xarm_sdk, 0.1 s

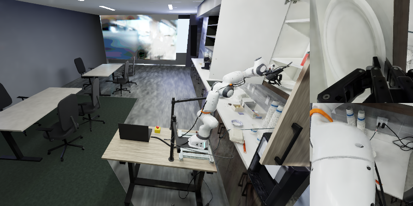R 677 230 702, 73 -9 -67, -67 5 -74, 11. Camera -340 -1300 1191, -13 88 -46, 99 15 0
arm.set_servo_cartesian([677.2, 229.6, 702.2, -132.3, -1.4, -96.0])
arm.set_gripper_position(103)

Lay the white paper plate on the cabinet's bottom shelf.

arm.set_servo_cartesian([694.4, 239.0, 684.2, -131.5, -0.4, -96.2])
arm.set_gripper_position(2)
